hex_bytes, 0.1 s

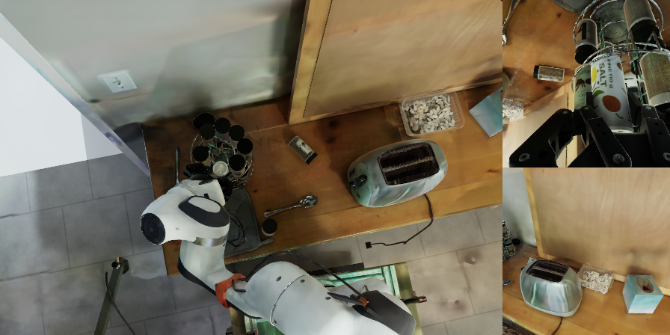R -79 1225 271, 35 78 52, -84 1 54, 42. Camera 1448, 0 97 23, 100 0 0

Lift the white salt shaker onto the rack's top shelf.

8167FF816800800800FAD
